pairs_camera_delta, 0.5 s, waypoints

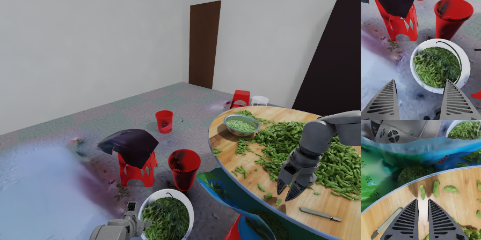R 438 318 614, 1 86 50, -46 -44 77, 24. L -219 539 763, -3 50 87, 100 3 2, 118. Base. Camera 624, -1 -87 -50

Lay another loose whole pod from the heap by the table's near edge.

R: position x=-1 y=-25 z=-15 grip=+1 | L: position x=+0 y=+0 z=+0 grip=+1 | base forward=+0 left=+0 turn_left=+0.0
